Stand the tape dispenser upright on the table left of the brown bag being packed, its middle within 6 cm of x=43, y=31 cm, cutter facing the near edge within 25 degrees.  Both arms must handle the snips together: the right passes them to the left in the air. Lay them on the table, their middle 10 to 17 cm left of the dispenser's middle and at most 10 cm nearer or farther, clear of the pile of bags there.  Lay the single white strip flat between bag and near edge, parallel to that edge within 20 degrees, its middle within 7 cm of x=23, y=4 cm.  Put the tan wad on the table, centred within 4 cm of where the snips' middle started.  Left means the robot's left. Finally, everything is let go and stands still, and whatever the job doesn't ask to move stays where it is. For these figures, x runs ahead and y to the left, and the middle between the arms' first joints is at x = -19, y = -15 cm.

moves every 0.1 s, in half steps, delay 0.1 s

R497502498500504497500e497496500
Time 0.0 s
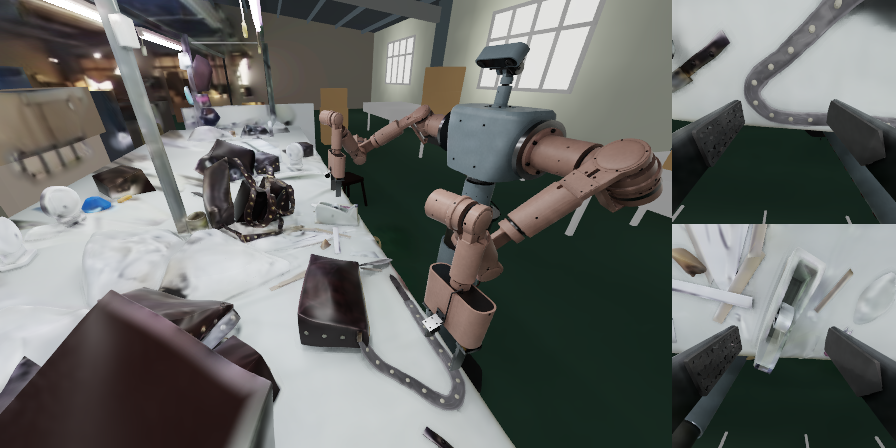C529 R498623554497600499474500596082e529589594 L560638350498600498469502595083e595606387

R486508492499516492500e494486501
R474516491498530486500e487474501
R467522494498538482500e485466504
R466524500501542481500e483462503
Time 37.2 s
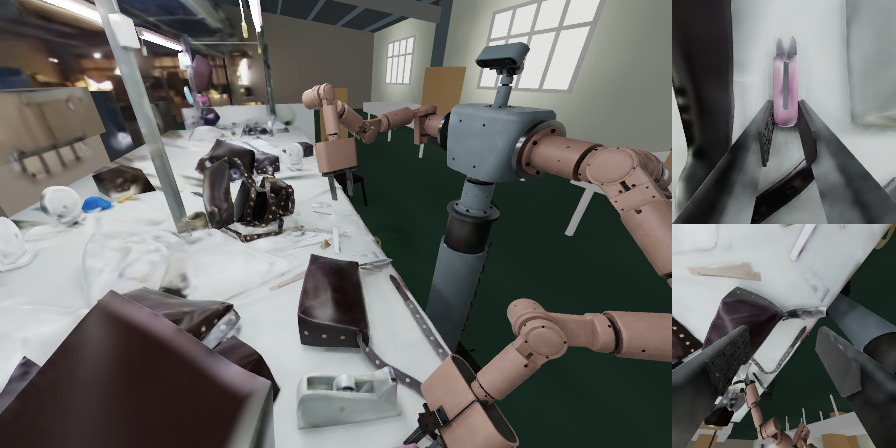C529 R506591466515597479580501560064e531549529 L537660311447584488479500598021e650580311

L500500500
hold
L502498501
L504498501
hold
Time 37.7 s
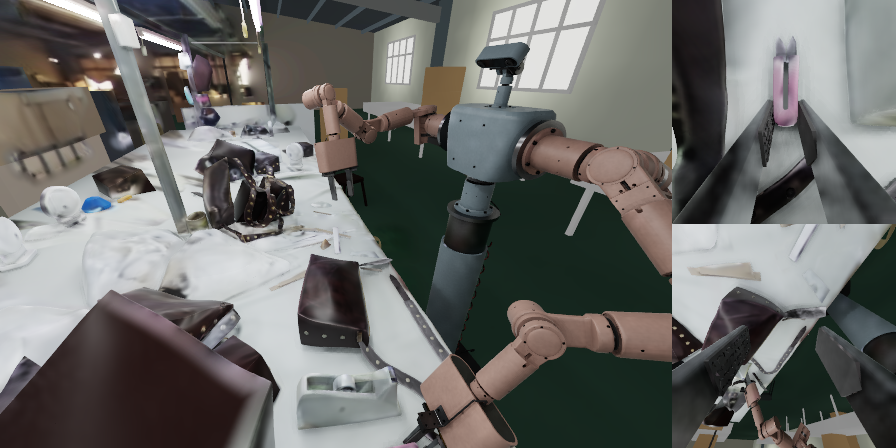C529 R506591466515597479580501560064e531549529 L537661311447584489479500598021e650580311

L501500498500500500518
L500500500500500500518
L500500500500500500511
hold
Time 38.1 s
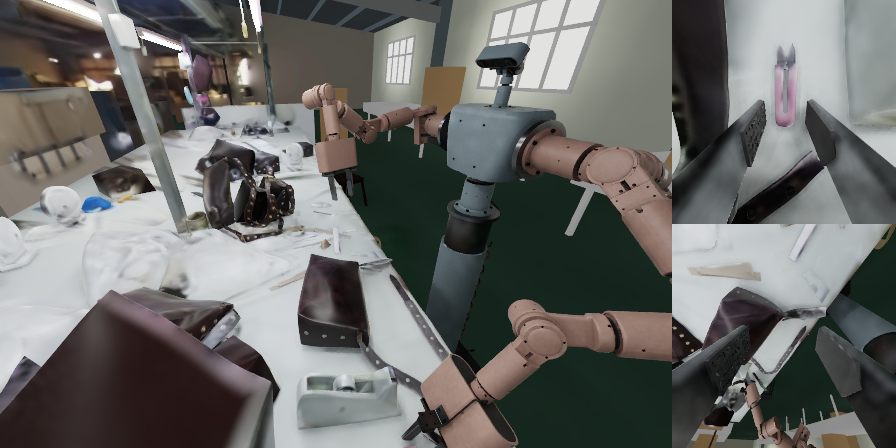C529 R506591466515597479580501560064e531549529 L537660311447584489479500598038e650579310

hold
hold
L527458504
L552418510
L521398491
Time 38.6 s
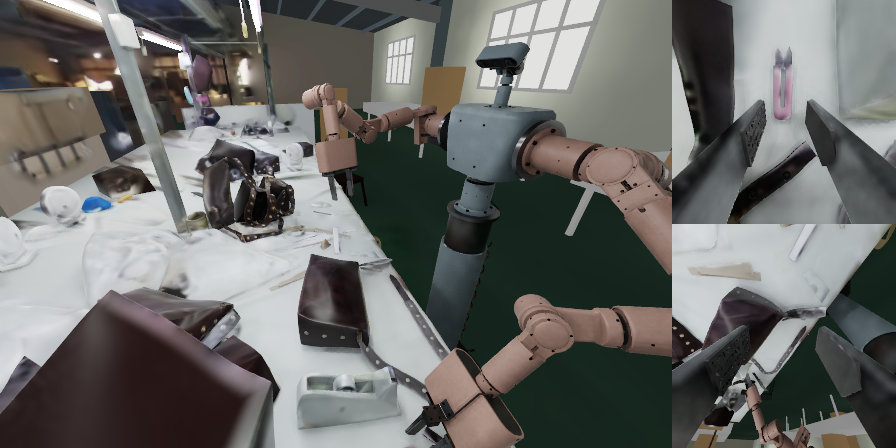C529 R506591466515597479580501560064e531549529 L540655312446584489479499598038e652576309

L480396473
L455386470
L454384472
L472428485
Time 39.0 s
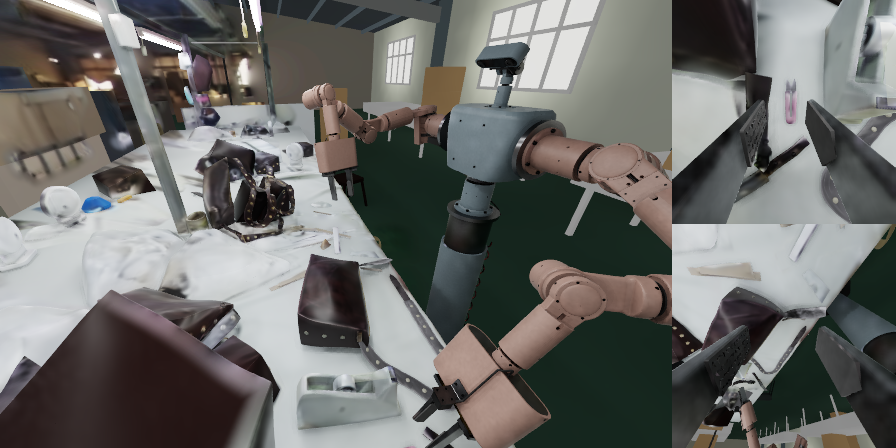C529 R506591466515597479580501560064e531549529 L538634308447584488479500598038e651564306

L488472496
hold
hold
hold
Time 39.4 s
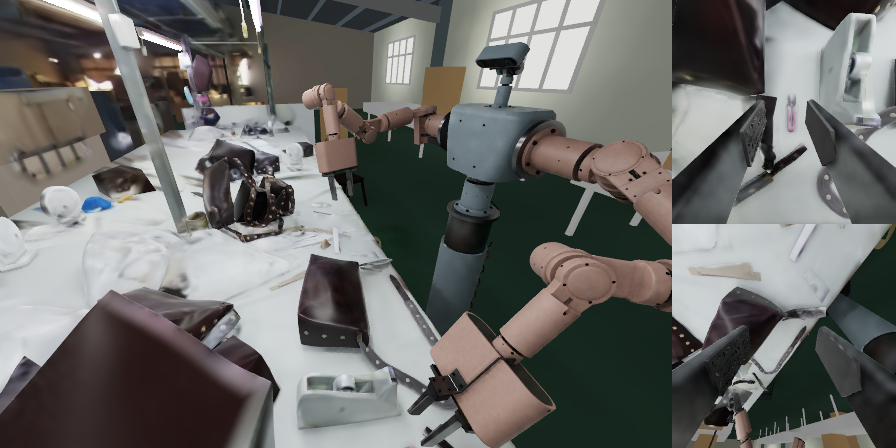C529 R506591466515597479580501560064e531549529 L535627307446583488479500598038e649562306

R481524509500506500500e494516513
R439586538497522500500e477566550
R403664578496538499500e469628598
R400724620498546499500e479666637
R432744645504544498500e503668652
